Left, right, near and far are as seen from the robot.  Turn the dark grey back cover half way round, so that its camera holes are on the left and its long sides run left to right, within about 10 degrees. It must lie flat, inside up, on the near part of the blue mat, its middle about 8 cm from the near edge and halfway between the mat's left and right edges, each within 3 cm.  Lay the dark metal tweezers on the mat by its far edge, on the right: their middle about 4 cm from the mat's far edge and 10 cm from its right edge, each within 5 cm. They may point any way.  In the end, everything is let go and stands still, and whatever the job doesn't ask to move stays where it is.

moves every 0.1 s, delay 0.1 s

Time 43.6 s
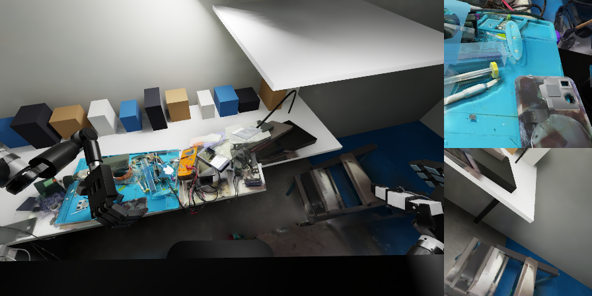C551 R620620319479576562403489480114e646620226 L405678333539583539585484449094e364608317 E500552

L499502499500487499500
L498501499500484499500e466505476
L497501498501482499500e460502471
L496500498500479500500
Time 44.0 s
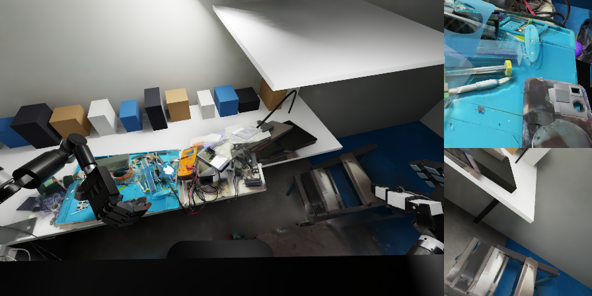C551 R620620319479576562403489480114e646620226 L406678333530582548594483470094e353610308 E500552

L496501496500479500500
L495502495500480500500
L495501496500480500500
L495502495499479501500
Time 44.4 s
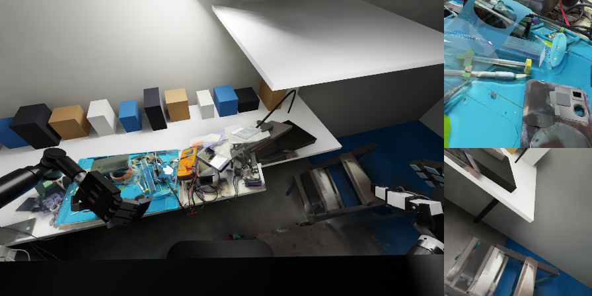C551 R620620319479576562403489480114e646620226 L404678332515582555598482500094e336606294 E500552

L494503494499479501500
L494502494499479500500
L495502493498479500500e474464489
L494503493498480501500e480495464
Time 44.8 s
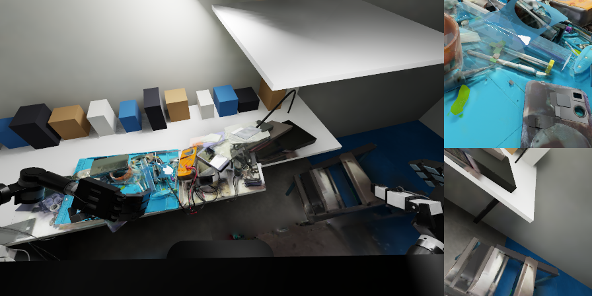C551 R619620319479576562403489480114e646620226 L403678331499582557594481528094e325597284 E500552

L494504491497480501500
L492502492499476501500e497532421
L488503490499474501500e505530416
L489503493500478501500
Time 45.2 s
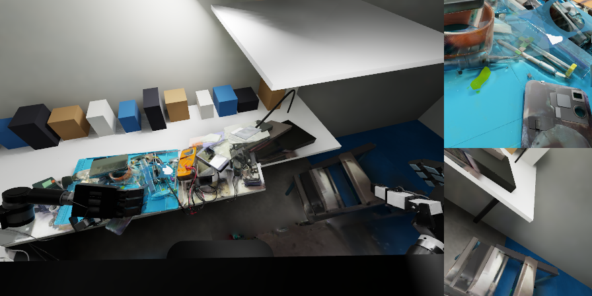C551 R619620319479576562403489480114e646620226 L401678329482583553582483555094e321601264 E500552

L494501495500479500500
L495501495500479500500e524519443
L495502495499479500500e531520443
L496501497500479500500
